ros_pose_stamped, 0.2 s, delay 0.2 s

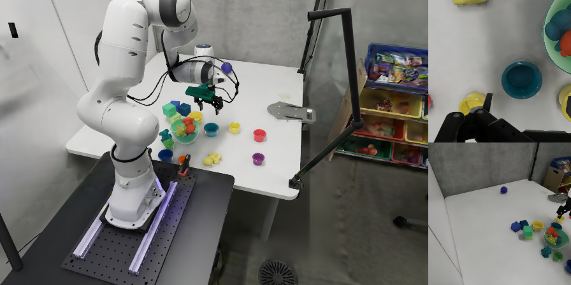R 528 -113 158, 1 -5 -100, 24 97 -5, 88. Camera -481 -406 940, 70 19 -69, 25 -97 -1
pose: {position: {x: 0.5283, y: -0.1130, z: 0.1585}, orientation: {x: 0.122, y: 0.992, z: -0.024, w: 0.007}}
gripper: {position: 0.0878}

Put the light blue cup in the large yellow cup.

pose: {position: {x: 0.5473, y: -0.1130, z: 0.1004}, orientation: {x: 0.131, y: 0.991, z: -0.004, w: 0.001}}
